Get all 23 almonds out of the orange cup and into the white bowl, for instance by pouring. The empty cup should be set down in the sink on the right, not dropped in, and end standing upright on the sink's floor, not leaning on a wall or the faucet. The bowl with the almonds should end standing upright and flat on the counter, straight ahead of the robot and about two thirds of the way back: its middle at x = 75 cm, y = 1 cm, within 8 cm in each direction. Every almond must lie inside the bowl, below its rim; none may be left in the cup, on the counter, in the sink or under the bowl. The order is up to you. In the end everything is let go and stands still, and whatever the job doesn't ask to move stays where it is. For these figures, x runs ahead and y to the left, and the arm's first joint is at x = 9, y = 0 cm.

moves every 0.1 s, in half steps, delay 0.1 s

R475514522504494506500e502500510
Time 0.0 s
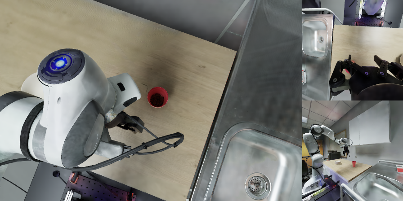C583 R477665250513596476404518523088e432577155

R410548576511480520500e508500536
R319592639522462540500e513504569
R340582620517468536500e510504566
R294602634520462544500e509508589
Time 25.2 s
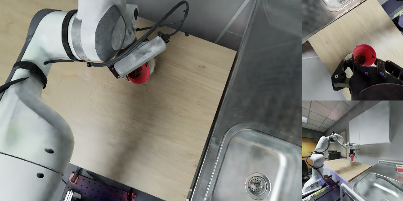C583 R486679297516596476418499442070e444591200

R465518555544488530490
R465518555544490530490
R467518555544490530490
R467516555544490530490
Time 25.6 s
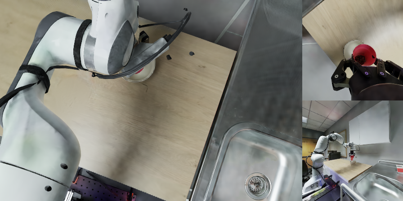C583 R480681308500600498422498438070e446589197

R468516553544490530490
R478512534532492521490
R481510529529494519490
R482510527527494518490
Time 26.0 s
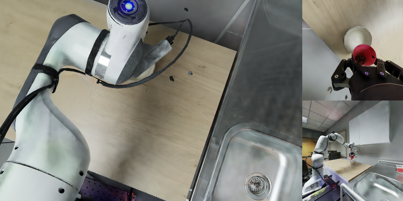C583 R475682316483597516425498434070e448589195

R481508529525494518490
R489510519519496511490
R492512518517498510490
R494514519516498507490
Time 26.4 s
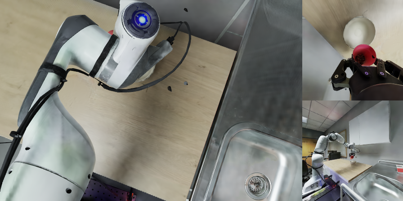C583 R473682320475594524426498432070e448589195

R494516519516498509490
R498516519514498508490
R499518517513498506490
R501518518513498506490
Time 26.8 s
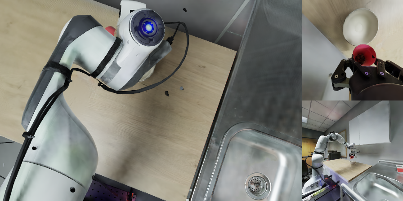C583 R471682322469590530428498431070e449590195

R501518518513500506490
R502518514509500504490
R506518507506500501490
R507516505
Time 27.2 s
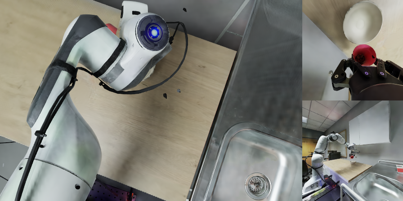C583 R470682324466589532428498430070e450590196

R507514505
R507514505
R509514504
R508514501
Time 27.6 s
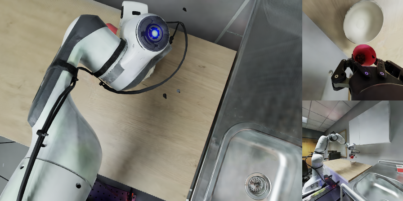C583 R470683324467588533428499430070e450590196

R504510500
R503506499
hold
hold
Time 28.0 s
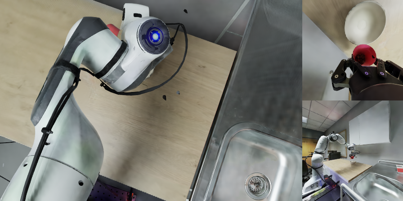C583 R471685324467588534428500430070e451590196

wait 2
R501500498503500503490
R501504498506500507490
R502512495515500515490
R505520493523500521490
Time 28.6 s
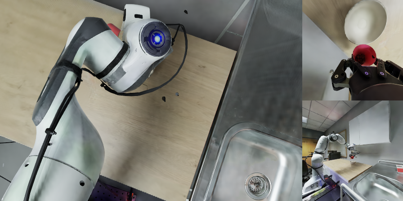C583 R471685325464586537428500430070e452590196

R507528490529500528490
R507532488533500530490
R506524492523500521490
R504520495522500520490
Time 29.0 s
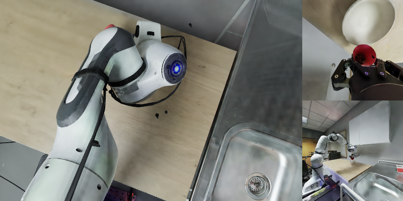C583 R472689323452573550428500431070e455591195

R498514499523500521490
R494508499524498524490
R495506496523496523490
R496500494521496522490
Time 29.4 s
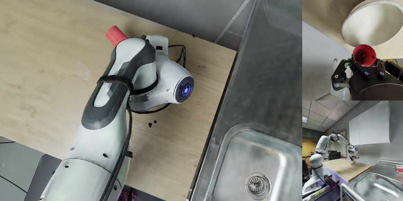C583 R473691323447561558427501432070e459592194

R496494494521496522490
R495492496521494522490
R493490495521494522490
R495490496521494522490
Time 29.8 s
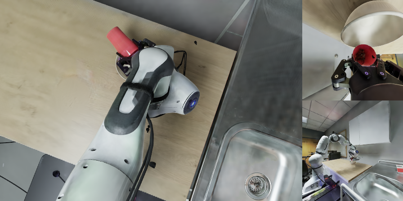C583 R474691322441548565426501432070e463593194

R495490496521496522490
R495490496521496522490
R493490495519494521490
R493492495516494518490
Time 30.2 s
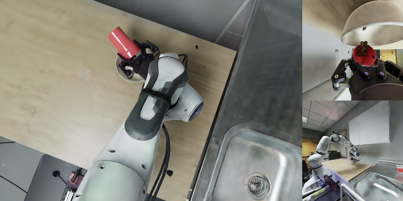C583 R475690321437536569426501432070e466595194

R493492497513494515490
R492492499509496510490
R489492500506496507490
R488492501504494506490
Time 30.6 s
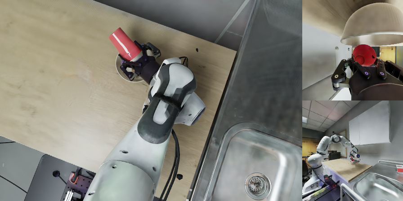C583 R476690321436531570426501433070e468596194

R487492499502494505490
R489492500502494505490
R494496499
hold
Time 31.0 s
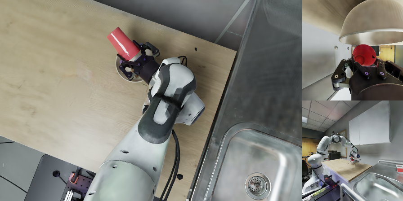C583 R474689321434529569427500431070e468596194

hold
hold
hold
hold
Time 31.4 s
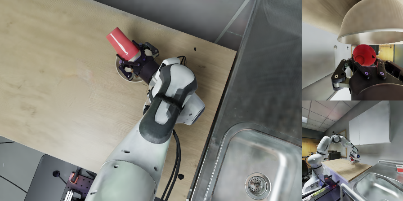C583 R474689321434529569428500431070e469597194

hold
hold
hold
hold
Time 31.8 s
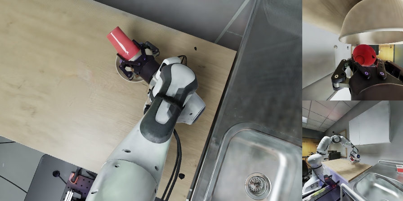C583 R474689321434529569428500431070e469597194

hold
hold
hold
hold
hold
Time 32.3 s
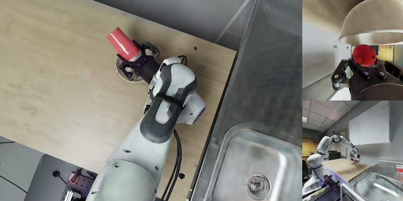C583 R474689321434529569428500431070e469597194

R503498497498502499490
R507494494497502497490
R515488485493502495490
R523482477491504491490
R533470464486506487490
R543460453483508484490
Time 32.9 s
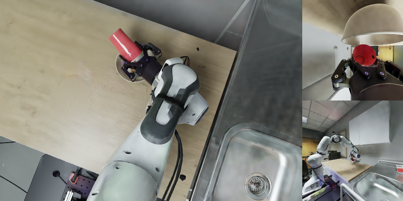C583 R479688318435533568428500431070e468595192

R552456442478510480490
R557456431475512478490
R558466423473514477490
R558474418473514477490
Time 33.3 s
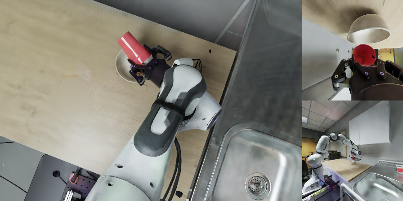C583 R487683312439545566427500432070e465591188

R559486417471514476490
R561494417471514476490
R562502418472514474490
R563506421474516475490
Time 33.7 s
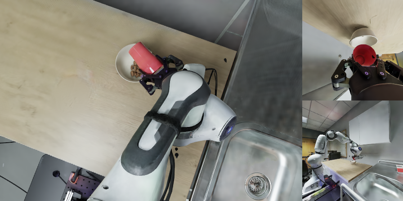C583 R499682300449562560424499435070e460587183

R563508421473516477490
R562508420473514477490
R563508421473514477490
R563506421473514477490
